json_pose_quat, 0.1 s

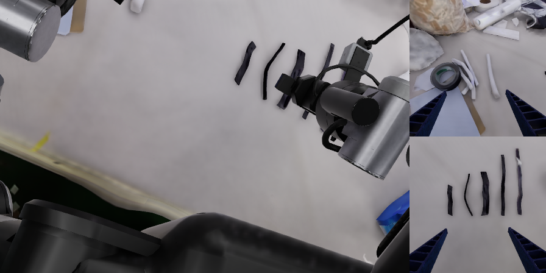R 375 -116 152, 44 -5 -90, -10 -99 0, 103. L 443 320 215, 80 -21 -56, -25 -97 -1, 103. Camera 78 246 848, 21 -26 -94, 29 -90 32
{"right": {"position": [0.375, -0.116, 0.152], "rotation": [0.014, 0.973, -0.049, 0.225], "gripper": 0.103}, "left": {"position": [0.443, 0.320, 0.215], "rotation": [0.058, 0.876, -0.115, 0.464], "gripper": 0.103}}

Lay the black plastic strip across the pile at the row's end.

{"done": true}
